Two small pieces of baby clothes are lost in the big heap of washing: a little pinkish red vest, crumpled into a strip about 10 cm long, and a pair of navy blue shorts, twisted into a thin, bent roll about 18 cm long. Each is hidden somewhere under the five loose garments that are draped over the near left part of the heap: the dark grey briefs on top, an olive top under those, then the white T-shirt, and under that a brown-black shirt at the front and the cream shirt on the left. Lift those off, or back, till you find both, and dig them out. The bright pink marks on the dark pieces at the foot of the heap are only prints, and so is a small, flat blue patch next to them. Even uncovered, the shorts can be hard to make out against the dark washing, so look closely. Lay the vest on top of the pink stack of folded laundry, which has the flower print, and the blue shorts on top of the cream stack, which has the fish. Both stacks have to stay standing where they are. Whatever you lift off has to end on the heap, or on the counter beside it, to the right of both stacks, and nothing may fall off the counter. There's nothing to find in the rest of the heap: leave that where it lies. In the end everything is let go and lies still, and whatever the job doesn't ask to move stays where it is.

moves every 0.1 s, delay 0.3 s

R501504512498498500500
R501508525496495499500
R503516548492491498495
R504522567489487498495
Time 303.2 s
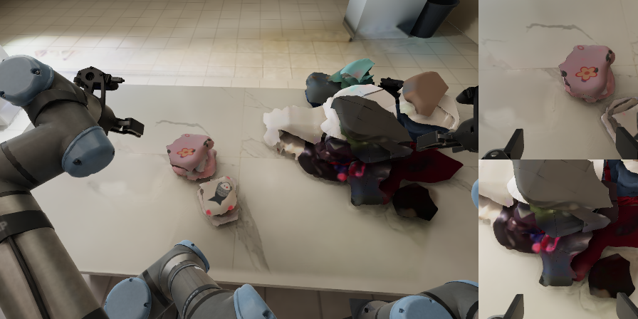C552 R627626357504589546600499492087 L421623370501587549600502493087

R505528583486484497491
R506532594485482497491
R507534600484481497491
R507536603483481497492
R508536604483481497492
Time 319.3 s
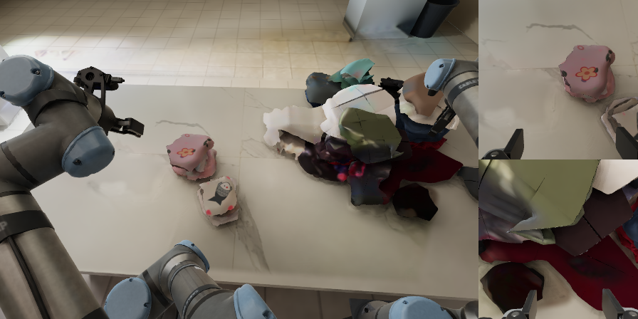C552 R669659408504600504570495572065 L421623370501587549600502493087

R423531544506500495500
R440544534504500496500
R461547521502500498500
R477547512
R488535506
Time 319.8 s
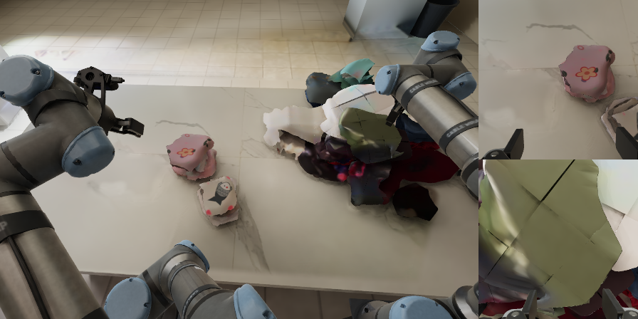C552 R641663425511599511569485571065 L421623370501587549600502493087

R494523502
R497513501
R498507500
R499504500
R499502499
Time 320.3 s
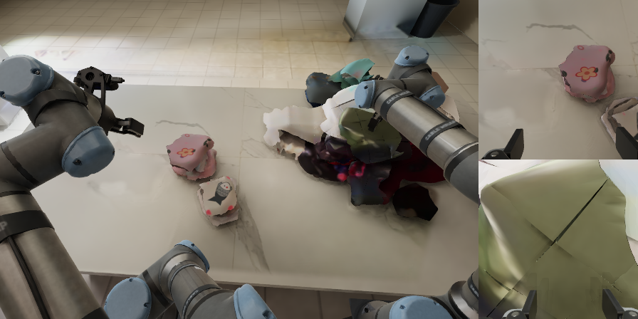C552 R634675429512599512568483571065 L421623370501587549600502493087

R500501499
hold
hold
hold
hold
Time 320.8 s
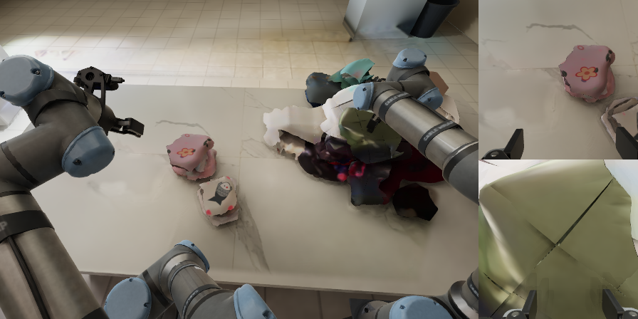C552 R633676429512599512568483571065 L421623370501587549600502493087

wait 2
R500500500
R500501501
R500502501
R500503501
R501504501
R501505501
R501506501
R501507501
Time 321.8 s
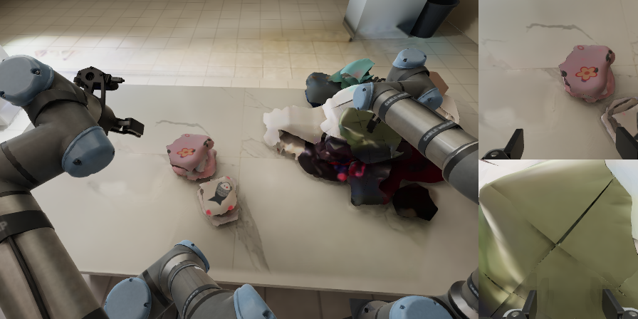C552 R633676429512599512568483571065 L421623370501587549600502493087

R501507501
R501507500
R501506500
R501506500
R501506501
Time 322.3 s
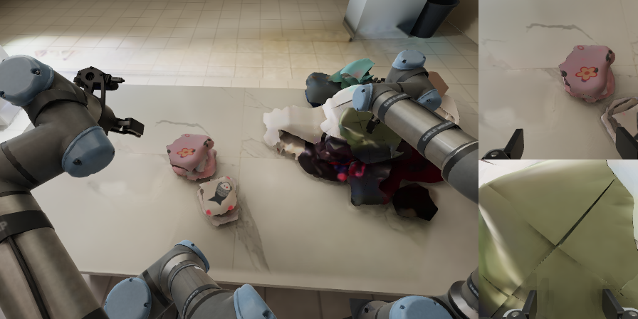C552 R633677429512599512568483571065 L421623370501587549600502493087

R501506501
R502507501
R502507501
R502507500
R501506500
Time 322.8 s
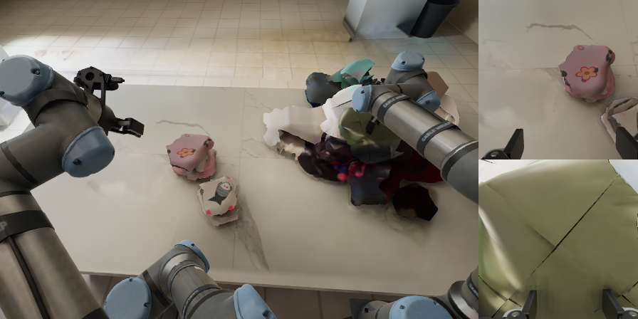C552 R634678429512598513568483571065 L421623370501587549600502493087

R501507500
R501507500
R501507500
R501507500
R502507500
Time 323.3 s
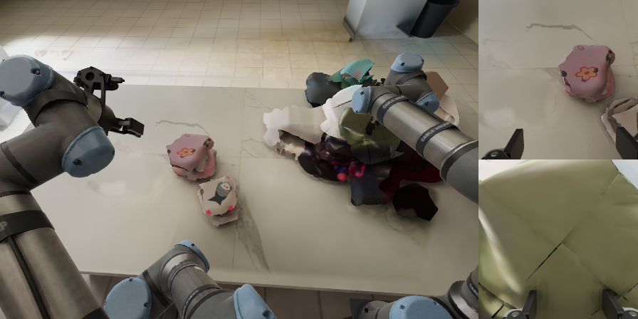C552 R634680430512598513568483571065 L421623370501587549600502493087

R500500500
R500500500
R500499500
hold
R500500500500500500460
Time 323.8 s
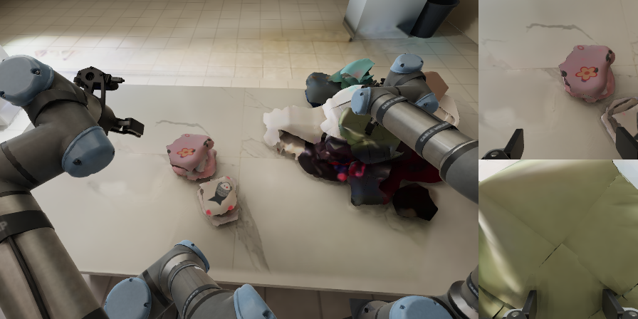C552 R634680430512598513568483571065 L421623370501587549600502493087

R500500500500500500460
R500501500500500500460
hold
R500501500500500500460
R500501500500500500463
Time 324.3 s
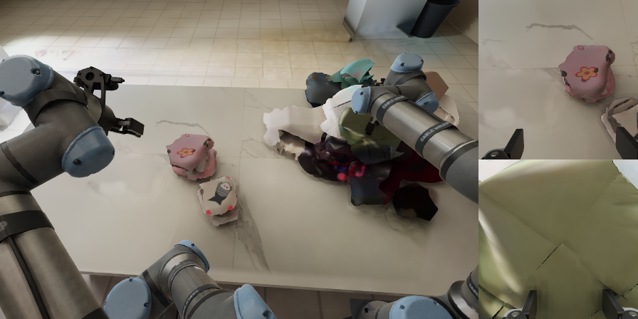C552 R634680430512598512568483571058 L421623370501587549600502493087

R500502500500500500474
R500502500500500500474
R500498500500500500486
R500493500500500500490
R500476500500500500490
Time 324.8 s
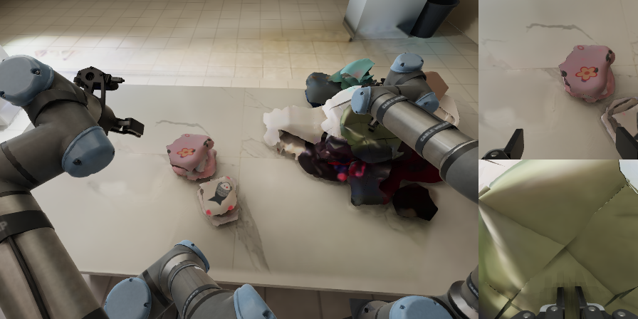C552 R634680430512598513568483571011 L421623370501587549600502493087

R500458500500500500491
R500436500
R500419500
R500432500
R500450499
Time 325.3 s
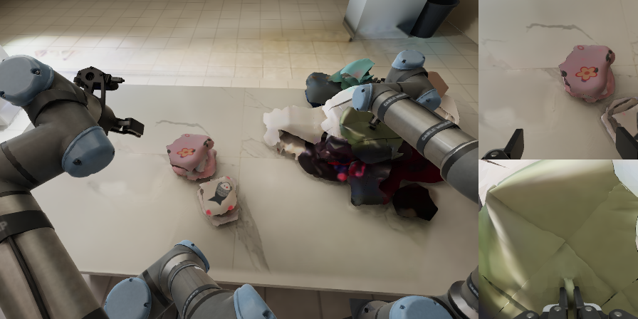C552 R634676430512599512568483571009 L421623370501587549600502493087

R500470499
R500483499
R500491500
R500494500
R500496500
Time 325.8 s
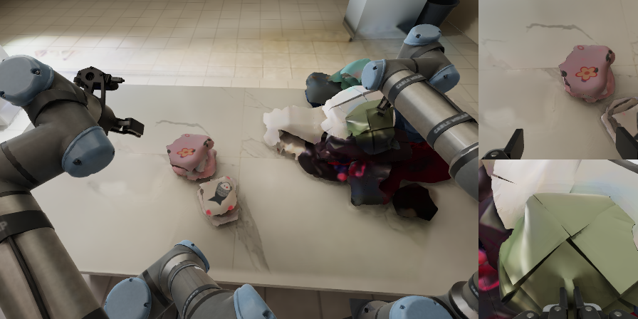C552 R634659430512599512568483571009 L421623370501587549600502493087

hold
hold
hold
R500493495497504503491
R500484489494508506491
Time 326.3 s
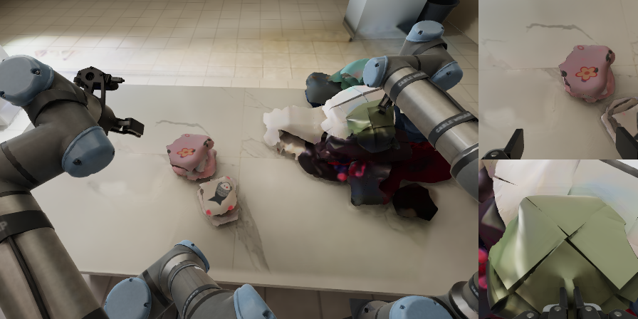C552 R634657430512598513568483571009 L421623370501587549600502493087

R502474468490513510491
R504468448487517513491
R506472426489514511491
R508475409492510508491
R509487399496506505491
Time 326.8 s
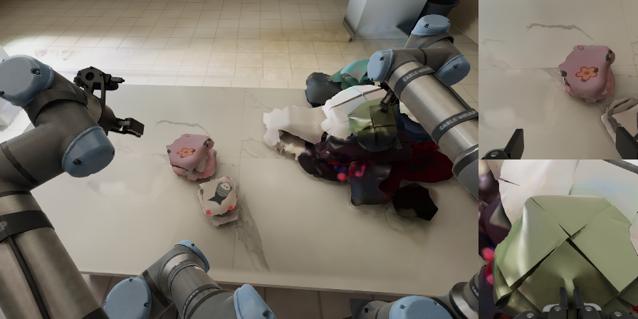C552 R634653427508599508573488568009 L421623370501587549600502493087

R509499392497503503491
R510516392
R510530394
R510548402
R509562408
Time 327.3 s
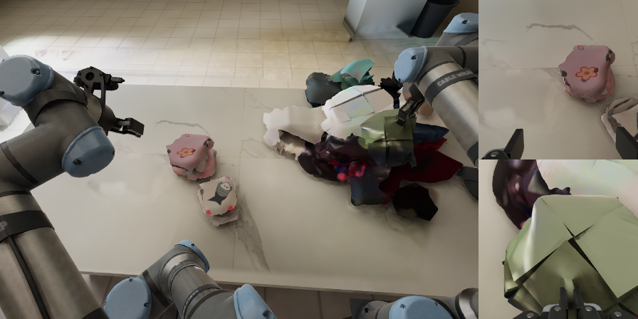C552 R635647400501600500580499561009 L421623370501587549600502493087

R509574417
R509583423
R508583430
R508582434
R507571441
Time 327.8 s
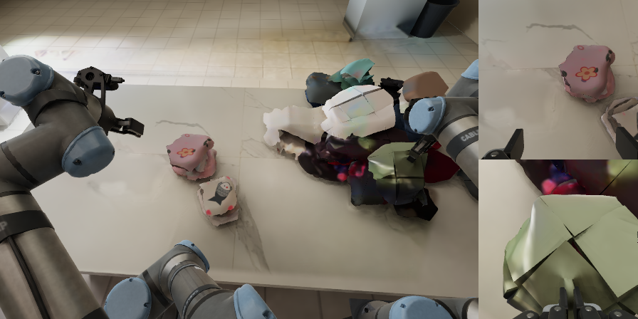C552 R638661371500600500580500560009 L421623370501587549600502493087

R506562447
R505553450
R505548452
R505540457
R504535462
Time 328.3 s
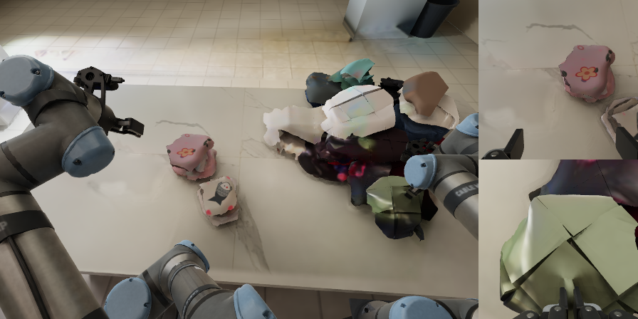C552 R639683352500600500580500560009 L421623370501587549600502493087

R503524473500500500540
R502515483500500500540
R501509490500500500540
R501505495500500500540
R500503497500500500540
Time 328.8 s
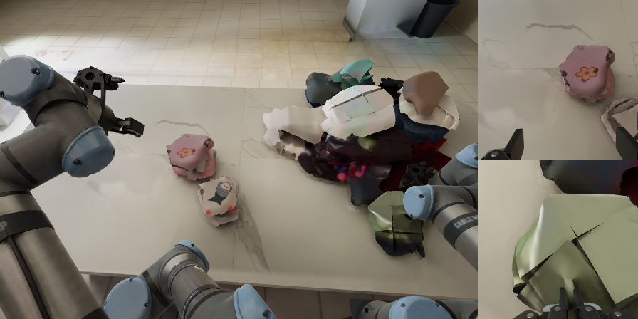C552 R640694340500600500580500560009 L421623370501587549600502493087

R500502498500500500531
R500502499500500500517
R500501499500500500516
R500501500500500500507
hold
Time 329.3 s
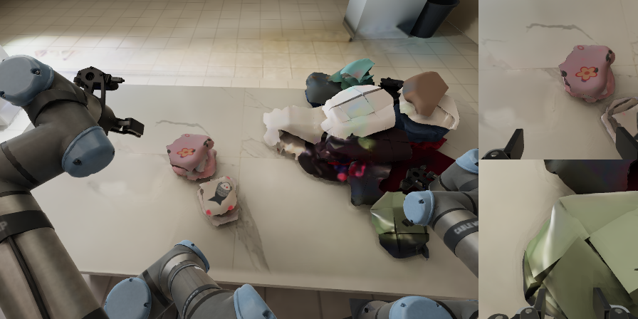C552 R641696338500600500580500560054 L421623370501587549600502493087

hold
hold
hold
hold
hold
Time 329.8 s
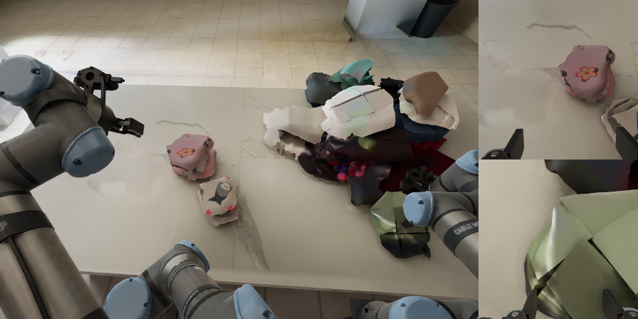C552 R641696338500600500580500560065 L421623370501587549600502493087

R500486500
R500472500
R500449508
R499431517500499500500
R497436543500495500500
R495446566500490500500
R493463586500487500500
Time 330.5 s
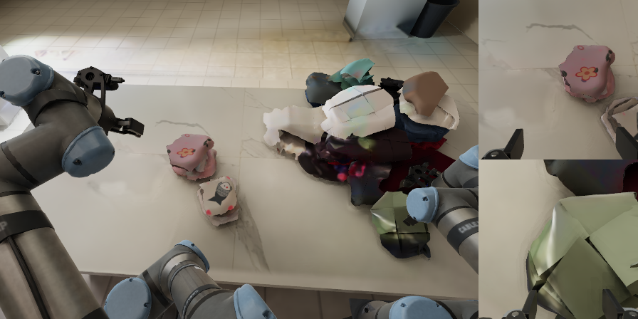C552 R641690339500600500580500560065 L421623370501587549600502493087

R492477599500485500500
R491486607500485500500
R491491611500485500500
R490493613500485500500
R490495614500484500500
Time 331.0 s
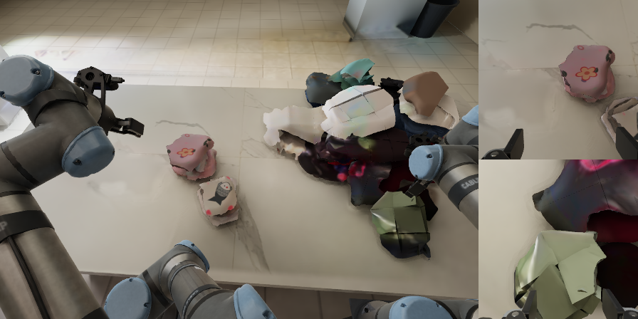C552 R640675359500600500574500567065 L421623370501587549600502493087

R490495614500484500500
R490496614500484500500
R490496613500484500500
R490495613500484500500
R490495613500484500500
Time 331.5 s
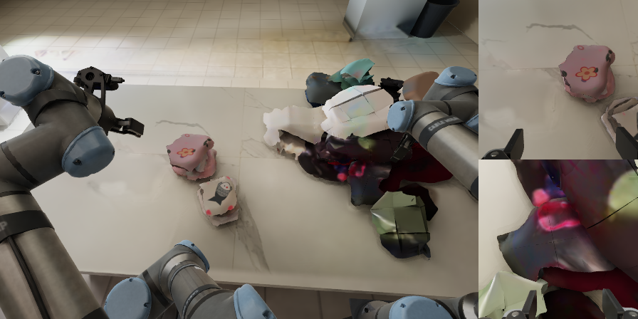C552 R638673393500600500562500578065 L421623370501587549600502493087

R490495613500484500500
R490496613500485500500
R490496613500485500500
R490499610499484500500
R491502607499484500500
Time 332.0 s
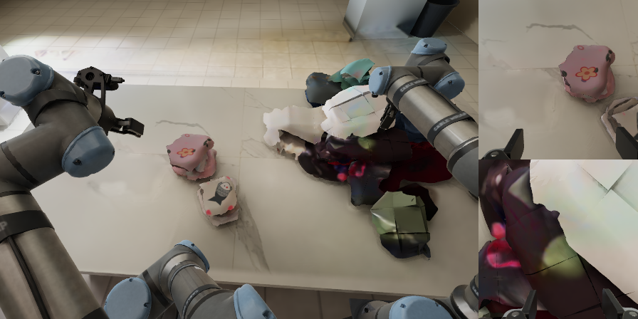C552 R636671427500600500548500588065 L421623370501587549600502493087

R492519586499487500500
R494535566500491500500
R495542542500494500500
R497544524500497500500
R497533513
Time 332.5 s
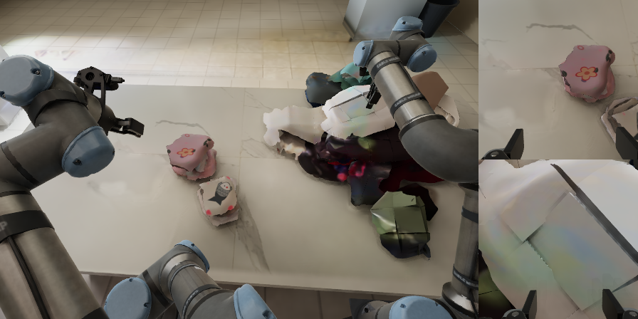C552 R635671459500600500534500594065 L421623370501587549600502493087

R498522506
R498515502
R498510500
R498507499
R498505499
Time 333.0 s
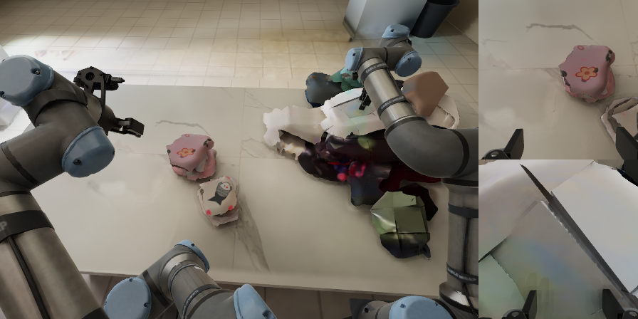C552 R634681468500600500531500595065 L421623370501587549600502493087

R498504499
R498504499
R498504499
R491499497501500499500
R484495494503500499500
R478495492506500497500
R474495491510499497500
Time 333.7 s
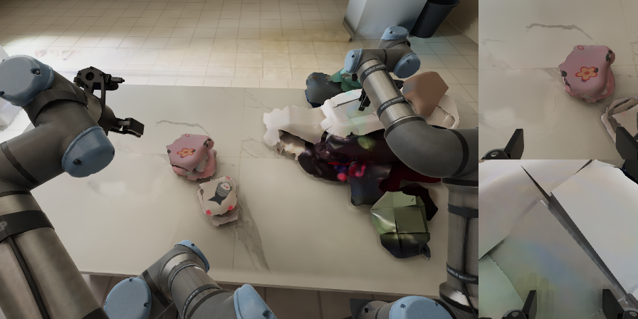C552 R634682468500600500531500595065 L421623370501587549600502493087

R480496493509499497500
R486497495507499498500
R492497497504500499500
R495497498
R497498499
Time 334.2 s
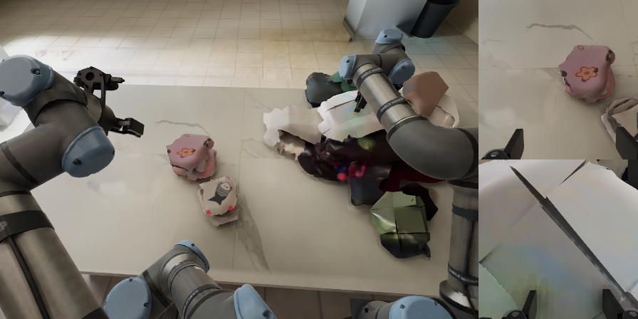C552 R629682466503600506531493595065 L421623370501587549600502493087

R497498499
R498498500
R499498500
hold
hold
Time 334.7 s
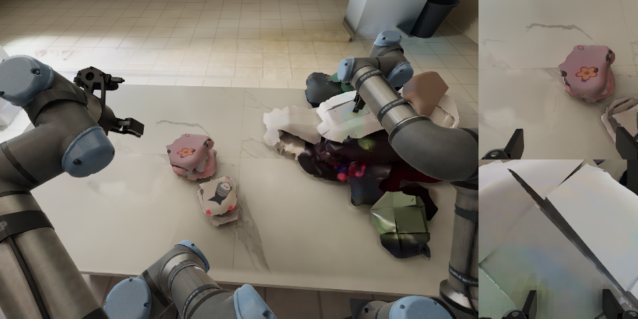C552 R628682466503600509531491595065 L421623370501587549600502493087

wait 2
R497489498
R494478496500499500500
R486482490501497500500
R478489486501496500500
R480496487501496500500
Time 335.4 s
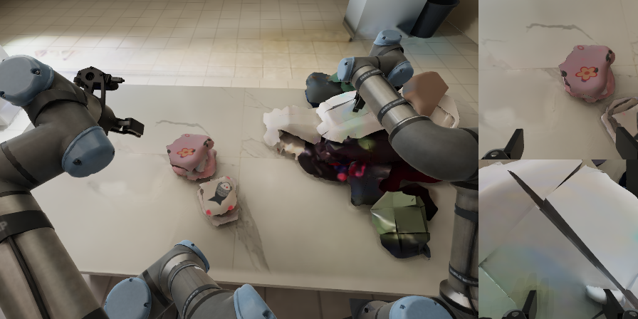C552 R627681466503600509531491595065 L421623370501587549600502493087

R485501490
R491501494
R496501497
R498501498
hold
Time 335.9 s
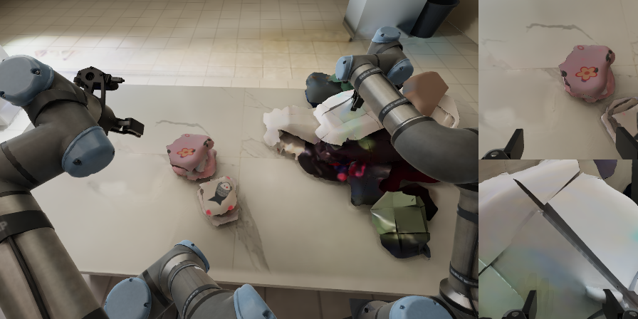C552 R622677463503599510528490596065 L421623370501587549600502493087

hold
hold
hold
hold
R501501501
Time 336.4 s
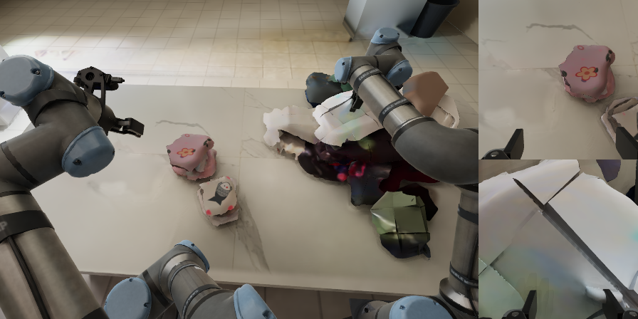C552 R621677462503599510527490596065 L421623370501587549600502493087

R501502501
R501503501
R501504501
R501505501
R501506501
R501507501
R501508500
R501508500
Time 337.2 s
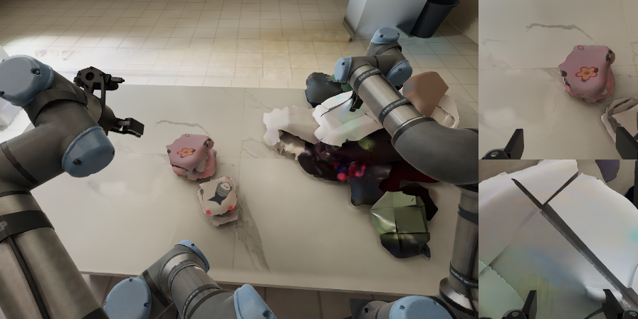C552 R621677462503599510527489596065 L421623370501587549600502493087

R501508500
R501508500
R501508500
R501508500
R501508500
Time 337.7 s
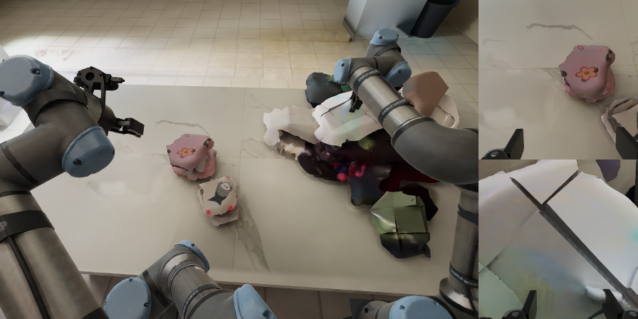C552 R621678462503599510527489596065 L421623370501587549600502493087

R501508500
R501508500
R501508500
R501508500
R501508500
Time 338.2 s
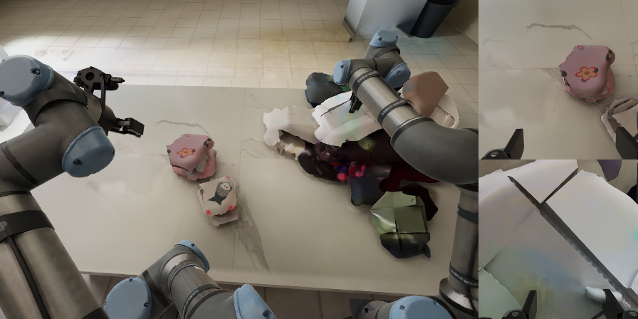C552 R621680462503599510527489596065 L421623370501587549600502493087

R501508500
R501508500
R501508500
R501508500
R501508500
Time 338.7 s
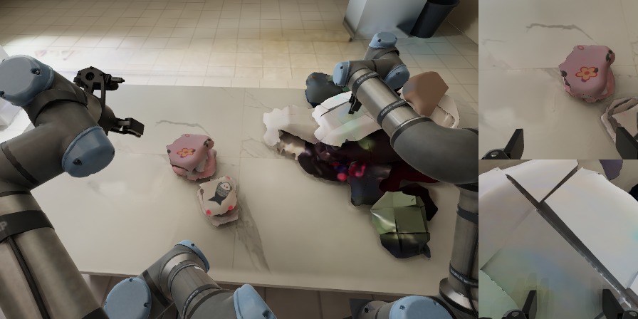C552 R621681463503599510527489596065 L421623370501587549600502493087

R501508500
R501507500
R501508500
R501508500
R501508500
